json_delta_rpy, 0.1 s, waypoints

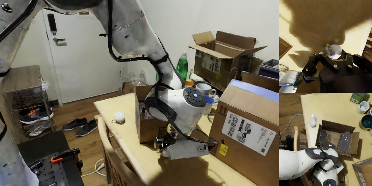R 542 -111 32, 11 30 -95, -92 40 2, 64. Camera 130 -469 594, 51 71 -48, 82 -57 3

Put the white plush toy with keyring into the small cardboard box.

{"arm": {"position": {"x": 1.4, "y": -4.0, "z": -0.9}, "rotation": {"roll": -1.2, "pitch": -0.6, "yaw": -0.1}, "grip": 0.28}}
